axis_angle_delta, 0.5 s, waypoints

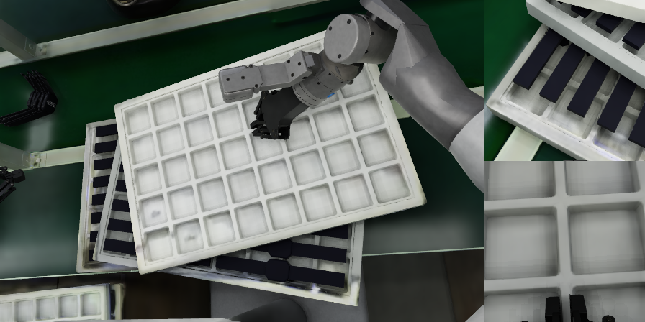R 373 -79 113, -11 70 -71, 98 18 3, 7. L 329 375 157, 41 -67 -62, -85 -52 1, 0. Camera 126 -213 755, 28 24 -93, -4 -96 -26

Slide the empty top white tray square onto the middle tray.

right position: -1.2 0.8 1.2; rotation: -0.05 0.04 -1.00 3.3; gripper: 0.0
left position: 0.0 0.0 0.0
